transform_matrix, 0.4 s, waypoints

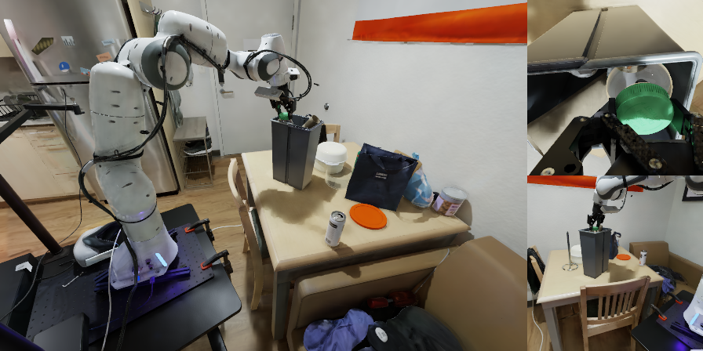R 701 166 369, 31 7 -95, -24 97 0, 60. Camera 68 -614 693, 45 70 -56, 84 -55 0
matrix: -0.922 -0.237 0.307 0.701 -0.226 0.972 0.070 0.166 -0.314 -0.005 -0.949 0.369; gripper: 0.060

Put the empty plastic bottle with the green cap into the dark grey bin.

matrix: -0.922 -0.238 0.305 0.700 -0.228 0.971 0.069 0.167 -0.313 -0.006 -0.950 0.368; gripper: 0.026
